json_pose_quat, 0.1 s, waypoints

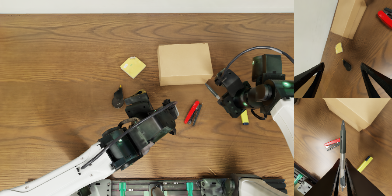R 278 -219 150, 24 27 -93, 63 -77 -6, 11. L 262 32 180, 77 -12 -63, -62 -38 -69, 84. Camera 66 34 789, 33 -1 -94, -1 -100 0
{"right": {"position": [0.278, -0.219, 0.150], "rotation": [0.087, -0.928, -0.326, -0.159], "gripper": 0.011}, "left": {"position": [0.262, 0.032, 0.180], "rotation": [0.193, -0.737, 0.522, -0.384], "gripper": 0.084}}

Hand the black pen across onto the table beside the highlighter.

{"right": {"position": [0.272, -0.249, 0.122], "rotation": [0.063, -0.964, -0.211, -0.148], "gripper": 0.000}, "left": {"position": [0.277, 0.051, 0.166], "rotation": [0.166, -0.814, 0.427, -0.357]}}
